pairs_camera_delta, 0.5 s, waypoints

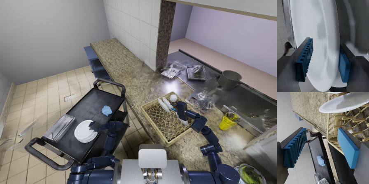R 322 141 1099, -47 -19 87, 26 90 34, 40. L -451 367 1114, -76 32 57, 61 63 47, 26. Camera 1181, -3 -70 -71

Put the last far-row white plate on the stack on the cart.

R: position x=+2 y=+0 z=+0 grip=-2 | L: position x=+27 y=-5 z=-13 rotation rx=-0.2 ry=+0.8 rz=-1.0 grip=-1
